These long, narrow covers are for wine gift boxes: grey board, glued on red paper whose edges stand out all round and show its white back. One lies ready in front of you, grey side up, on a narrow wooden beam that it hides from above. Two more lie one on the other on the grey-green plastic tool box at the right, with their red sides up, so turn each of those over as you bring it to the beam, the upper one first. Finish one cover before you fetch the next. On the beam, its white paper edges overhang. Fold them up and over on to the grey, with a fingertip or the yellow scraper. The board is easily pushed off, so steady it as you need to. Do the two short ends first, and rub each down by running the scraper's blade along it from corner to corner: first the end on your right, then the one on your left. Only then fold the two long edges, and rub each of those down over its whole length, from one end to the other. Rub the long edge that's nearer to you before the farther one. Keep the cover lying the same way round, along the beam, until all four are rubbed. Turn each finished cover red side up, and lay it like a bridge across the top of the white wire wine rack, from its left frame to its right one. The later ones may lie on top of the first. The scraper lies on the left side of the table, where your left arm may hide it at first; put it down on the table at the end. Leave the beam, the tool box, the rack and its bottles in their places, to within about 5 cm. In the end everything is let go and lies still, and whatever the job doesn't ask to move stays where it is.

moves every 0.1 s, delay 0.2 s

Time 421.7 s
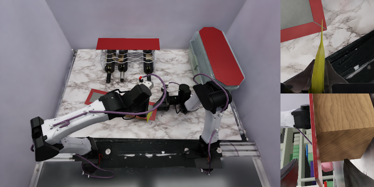C560 R518694339400509497509600499049 L507662319548577541585470457007

hold
R500500500500500500460
R500500500500500500460
R500500500500500500461
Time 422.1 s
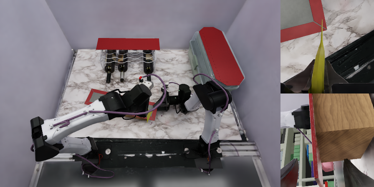C560 R518694339400509497509600498039 L507662319548577541585470457007

R500500500500500500489
R501501500500500500494
R501503499
R500503499
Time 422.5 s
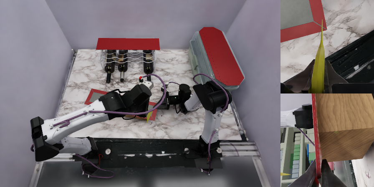C560 R518693339400508497508600499004 L507662319548577541585470457007

R500503499
R500502499
R501502499
R500502499
R500502499
R500499499
R501495500500500502496
R500489501501500504496
R500483501501499506496
R498481502501497506496
R496479504501495505496
R495481504502495504497
